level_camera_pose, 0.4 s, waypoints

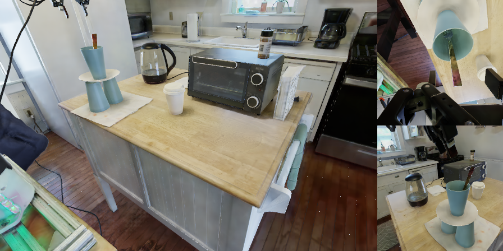R -441 23 877, 30 90 -31, 77 -3 64, 67. Camera 405, -2 53 85, 100 3 0
R390506469530590469577497564067

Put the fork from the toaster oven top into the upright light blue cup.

R390506471528590466577500564088
